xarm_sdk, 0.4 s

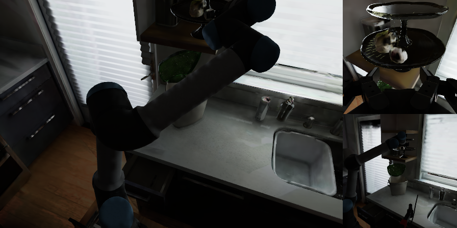R 667 -111 699, 73 54 -42, 59 -81 -1, 70. Camera -204 -311 1029, 65 30 -70, 42 -91 0
arm.set_servo_cartesian([667.4, -111.0, 698.7, -178.9, -65.1, 35.0])
arm.set_gripper_position(703)

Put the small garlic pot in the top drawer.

arm.set_servo_cartesian([674.4, -106.8, 707.7, -178.9, -65.2, 35.3])
arm.set_gripper_position(698)
